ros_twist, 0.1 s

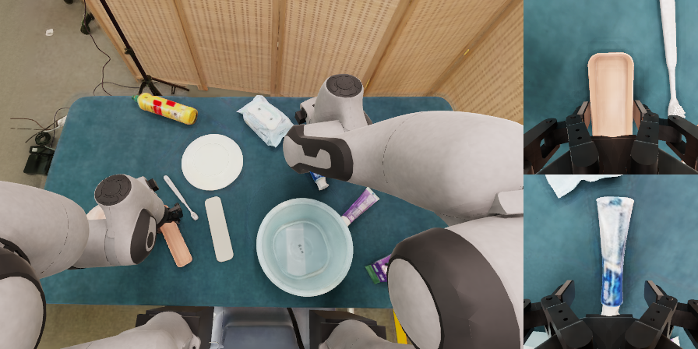R 519 -147 96, 1 1 -100, 45 -89 0, 78. L 306 291 27, -1 0 -100, 54 -84 -1, 48. Camera 148 -10 871, 37 3 -93, 4 -100 -1

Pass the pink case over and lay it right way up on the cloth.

right_twist: {linear: {x: -0.001, y: 0.000, z: -0.004}, angular: {x: 0.00, y: 0.00, z: 0.00}}
right_gripper: {position: 0.078}
left_twist: {linear: {x: 0.000, y: 0.000, z: 0.000}, angular: {x: 0.00, y: 0.00, z: 0.00}}
left_gripper: {position: 0.035}
